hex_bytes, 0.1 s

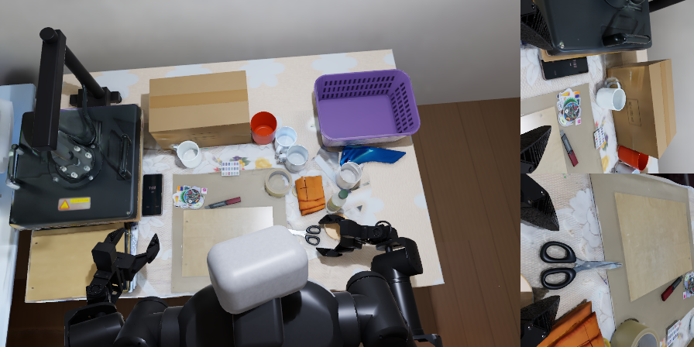R 187 1264 163, -69 72 10, 14 0 99, 82. L -363 1081 158, 15 59 79, 98 -1 -18, 92. Camera 1296, -1 96 29, 100 1 0

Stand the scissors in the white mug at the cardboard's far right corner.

7D880083D8008008001E5800800800800800800000
